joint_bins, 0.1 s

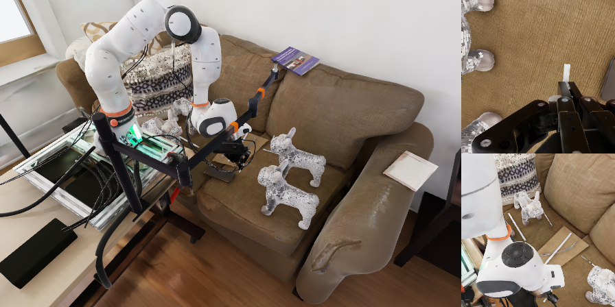R joints -38 53 -22 -131 -18 197 -44, 237 -461 159, -3 -31 -95, -20 93 -30, 5. Camera -531 -898 1138, 59 38 -71, 55 -84 0

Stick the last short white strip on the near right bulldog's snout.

137 127 118 127 134 132 128 1
